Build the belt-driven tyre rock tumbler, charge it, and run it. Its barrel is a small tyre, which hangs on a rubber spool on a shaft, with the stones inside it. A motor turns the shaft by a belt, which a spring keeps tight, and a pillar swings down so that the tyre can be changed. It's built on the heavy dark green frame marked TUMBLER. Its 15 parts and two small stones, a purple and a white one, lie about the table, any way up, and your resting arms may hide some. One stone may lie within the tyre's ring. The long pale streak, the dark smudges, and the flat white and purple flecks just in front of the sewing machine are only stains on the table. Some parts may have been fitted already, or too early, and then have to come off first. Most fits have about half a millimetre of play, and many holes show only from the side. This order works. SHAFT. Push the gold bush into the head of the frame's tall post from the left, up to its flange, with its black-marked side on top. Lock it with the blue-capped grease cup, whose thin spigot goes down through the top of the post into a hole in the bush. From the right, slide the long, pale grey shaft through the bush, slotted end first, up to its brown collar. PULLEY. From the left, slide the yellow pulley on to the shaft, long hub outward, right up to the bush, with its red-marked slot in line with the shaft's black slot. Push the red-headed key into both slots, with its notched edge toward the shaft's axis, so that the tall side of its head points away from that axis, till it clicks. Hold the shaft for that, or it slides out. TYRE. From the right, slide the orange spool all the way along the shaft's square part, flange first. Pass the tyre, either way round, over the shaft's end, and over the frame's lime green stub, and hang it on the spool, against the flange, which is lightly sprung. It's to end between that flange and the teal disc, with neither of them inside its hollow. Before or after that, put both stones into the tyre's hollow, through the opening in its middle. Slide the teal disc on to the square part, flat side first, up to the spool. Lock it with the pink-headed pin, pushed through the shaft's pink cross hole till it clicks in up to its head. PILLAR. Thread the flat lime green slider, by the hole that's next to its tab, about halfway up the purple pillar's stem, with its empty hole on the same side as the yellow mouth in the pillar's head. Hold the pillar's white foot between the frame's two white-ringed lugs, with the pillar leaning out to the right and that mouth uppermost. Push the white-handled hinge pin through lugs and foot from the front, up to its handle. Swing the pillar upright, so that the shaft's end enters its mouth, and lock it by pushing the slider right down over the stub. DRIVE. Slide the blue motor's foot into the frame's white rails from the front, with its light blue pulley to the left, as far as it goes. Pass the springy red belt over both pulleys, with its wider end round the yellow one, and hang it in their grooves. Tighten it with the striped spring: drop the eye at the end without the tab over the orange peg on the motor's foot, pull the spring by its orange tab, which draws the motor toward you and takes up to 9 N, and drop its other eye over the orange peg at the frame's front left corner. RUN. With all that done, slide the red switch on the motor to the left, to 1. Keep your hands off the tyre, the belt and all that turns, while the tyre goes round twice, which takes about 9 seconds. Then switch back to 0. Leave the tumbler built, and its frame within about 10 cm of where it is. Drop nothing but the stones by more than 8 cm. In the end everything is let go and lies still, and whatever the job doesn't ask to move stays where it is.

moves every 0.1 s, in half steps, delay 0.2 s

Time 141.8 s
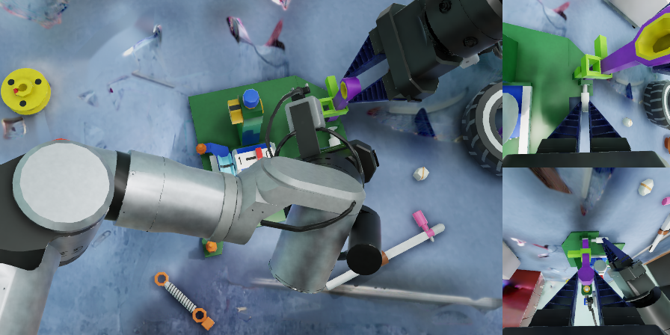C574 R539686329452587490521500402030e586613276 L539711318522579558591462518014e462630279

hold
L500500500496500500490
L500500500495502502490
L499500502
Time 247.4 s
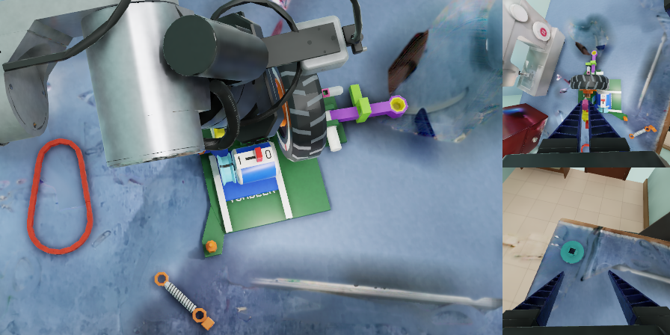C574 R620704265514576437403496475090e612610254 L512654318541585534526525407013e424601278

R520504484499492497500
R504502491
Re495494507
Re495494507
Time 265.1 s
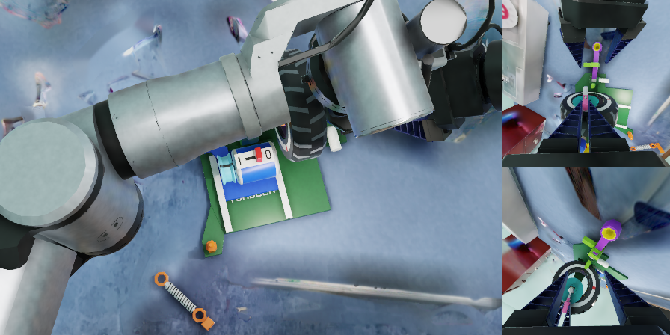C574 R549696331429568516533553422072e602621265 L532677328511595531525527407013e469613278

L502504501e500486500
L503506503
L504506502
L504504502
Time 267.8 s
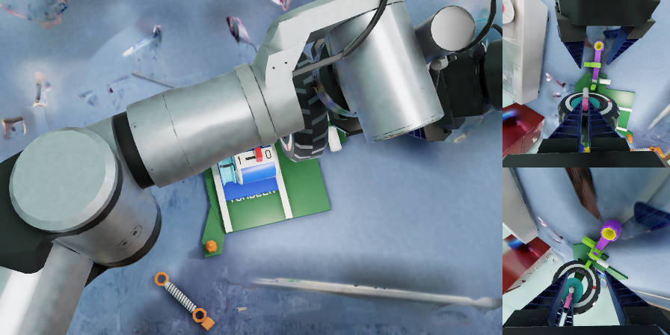C574 R549696331429568516533553422072e602621265 L533680328508595532527529408013e473616277

L494516504e499496502
L492516503e499494502
L492514503
L491512501
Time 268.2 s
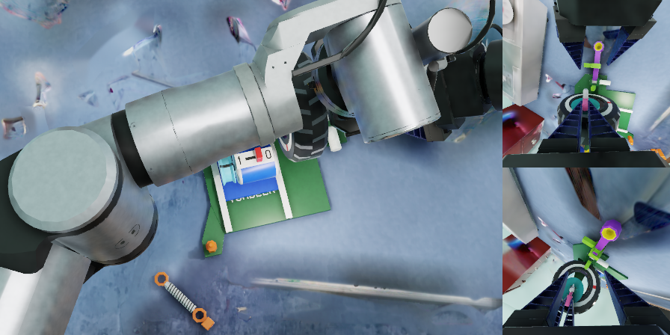C574 R549696331429568516533553422072e602621265 L533681329509594532527529408013e473616277

L491512501
L491512501
L491512501
L491512501
L491512501
L491512501
L491512501
L491512501
L491512501
L491512501
L494504499499500502490
Re501500498 L496504500e500508500
L498500499
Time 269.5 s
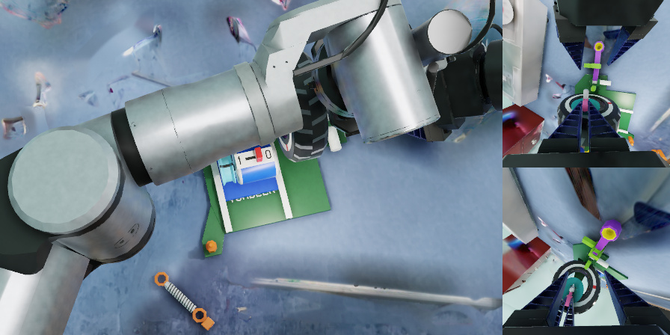C574 R549696331429568516533553422072e602621265 L533681329509594532527529408012e473615277

L498500499500498500514
L498500499500498500506
hold
L495502502
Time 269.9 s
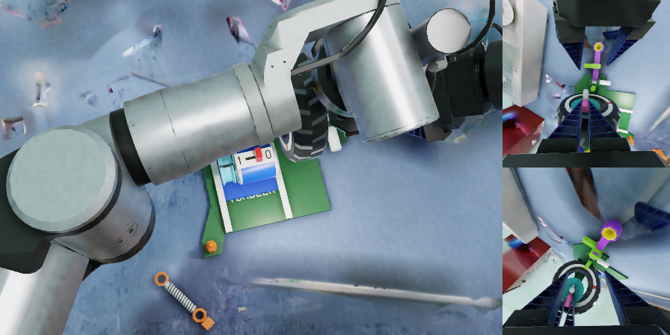C574 R549696332429568516533553422072e602621265 L534680328510594532527528408020e472616277

L493502501
L493502501
L496502500
R506496502498504490500 L500486496502502494500
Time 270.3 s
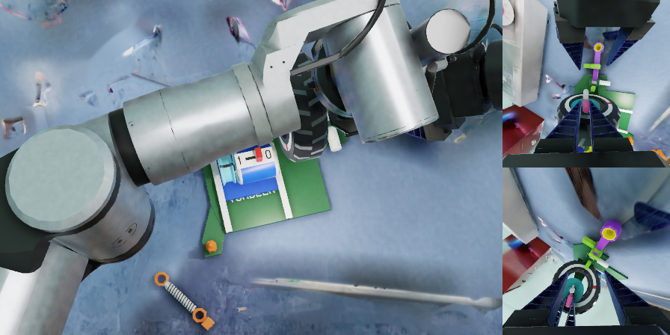C574 R549696332429568516533553422072e602620265 L533680328509594532527528408018e471616278

R511492505493508480500 L499470491504506484500
R516490509491510470478 L497456488506506481500
R521496507488514462478 L496452483508504482500
R525500508485516453487 L480438465511492483508e429474513
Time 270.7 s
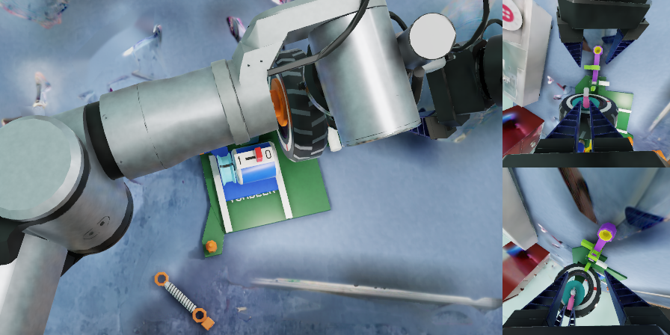C574 R552695332440578516535544417063e602614265 L533675327518592534528528408018e463615280

R527504509482518449500 L457426453514480487508e428462511
R526508511483518447500 L431444438520472484505
R531514509481518446500 L417464430524466480500
R528520510485514454500 L416490427519474480500
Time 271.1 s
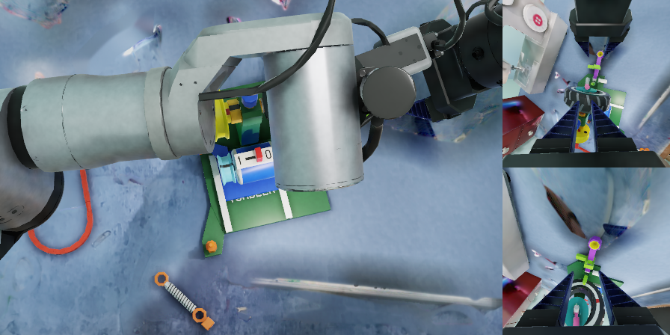C574 R558697334474596511533520408051e594604270 L524662319523585547546533418025e448611282

R528524512487514460500 L430498434515482480500e421490491
R523530508491512470500 L446504453509486484500e441478490
R516530509495508481500 L463504469507492490500
R514520504496504490500 L483502484
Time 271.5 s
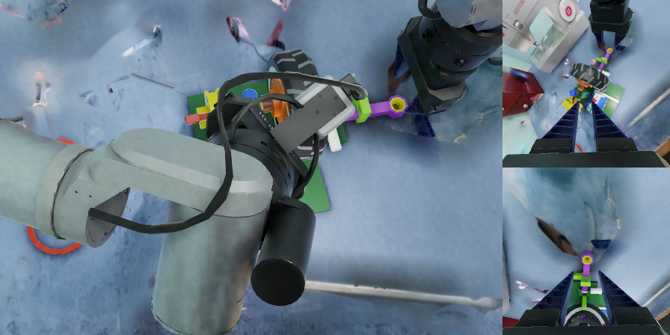C574 R562702336502600502526501404051e580604278 L509661307525577559565533431025e433611281

R506508501 L492502492
hold
hold
hold
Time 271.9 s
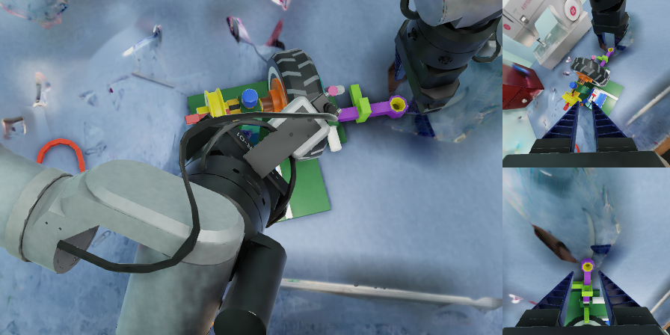C574 R563704336507600500525499403051e576607280 L508661304526575561566532432025e430610280

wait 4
R500524500
R500550500
R499554497
R500540500
R501520503502500501494
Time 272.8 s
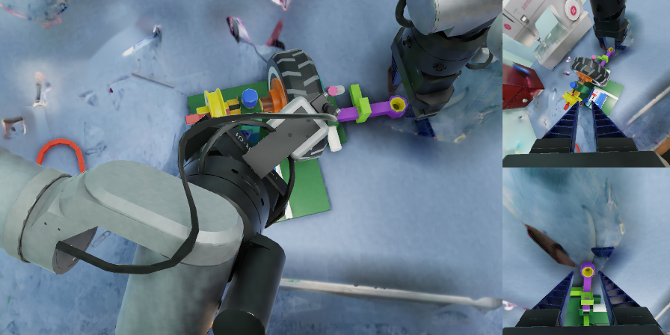C574 R563712336507600500525498403051e575610280 L507661305526575561566532432025e430610280

R499506502502500501494
R499500502500500500488
R499500502500500500488
R500500500500500500488
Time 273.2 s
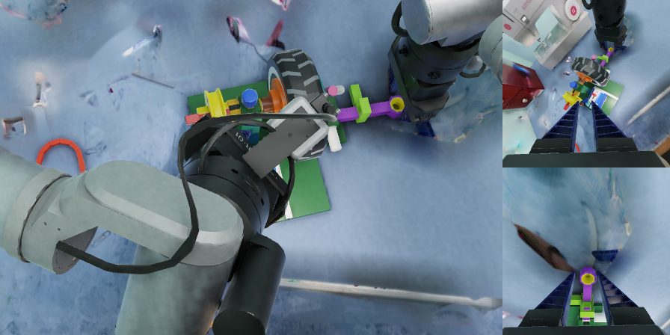C574 R564714336507600500525498403042e574613280 L507661305526575561566532432025e430610280

R500500500500500500488
R499500502500500500488
R499498502500500500488
R500498500500500500494
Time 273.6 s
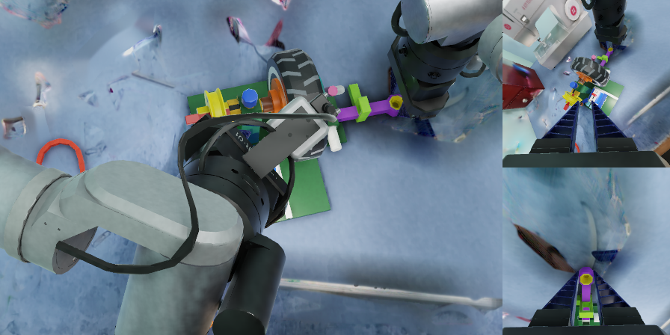C574 R564715336507600500525498403030e574613281 L507661305526575561566532432025e430610280

R500500500502500501494
R497474501501500503494
R494450499498500506504
R484430497499500508500
